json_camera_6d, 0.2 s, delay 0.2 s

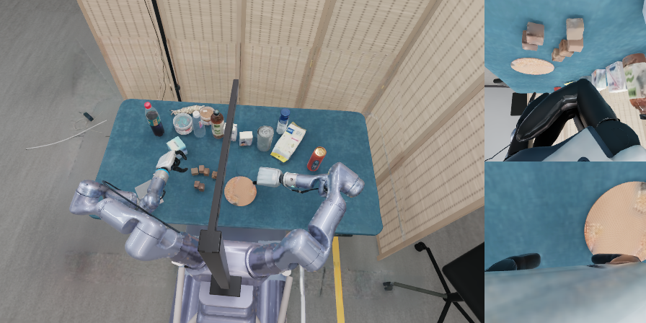R 107 104 1310, -2 47 88, -99 -14 6, 60, tips -13 89 123, -24 139 140, -27 79 87, -39 82 70, -56 79 65. L -257 11 1293, 77 14 62, -18 -88 43, 43, tips 10 94 117, 28 132 139, 30 80 88, 41 82 68, 57 79 64. Camera 1295, 2 -47 -88
{"right": {"position": [0.107, 0.104, 1.310], "rotation": [-0.152, 0.870, -0.470, -0.988, -0.141, 0.058], "gripper": 0.060, "thumb": [-0.013, 0.089, 0.123], "index": [-0.024, 0.139, 0.140], "middle": [-0.027, 0.079, 0.087], "ring": [-0.039, 0.082, 0.070], "little": [-0.056, 0.079, 0.065]}, "left": {"position": [-0.257, 0.011, 1.293], "rotation": [-0.612, 0.446, 0.654, -0.184, -0.884, 0.431], "gripper": 0.043, "thumb": [0.010, 0.094, 0.117], "index": [0.028, 0.132, 0.139], "middle": [0.030, 0.080, 0.088], "ring": [0.041, 0.082, 0.068], "little": [0.057, 0.079, 0.064]}}

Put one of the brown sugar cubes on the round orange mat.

{"right": {"position": [0.157, 0.105, 1.303], "rotation": [-0.152, 0.869, -0.470, -0.988, -0.143, 0.055], "gripper": 0.067, "thumb": [-0.013, 0.090, 0.122], "index": [-0.024, 0.138, 0.140], "middle": [-0.027, 0.079, 0.087], "ring": [-0.039, 0.082, 0.070], "little": [-0.056, 0.079, 0.065]}, "left": {"position": [-0.228, 0.012, 1.337], "rotation": [-0.677, 0.407, 0.613, -0.128, -0.886, 0.446], "gripper": 0.042, "thumb": [0.010, 0.094, 0.117], "index": [0.028, 0.132, 0.139], "middle": [0.030, 0.080, 0.088], "ring": [0.041, 0.082, 0.068], "little": [0.057, 0.079, 0.064]}}
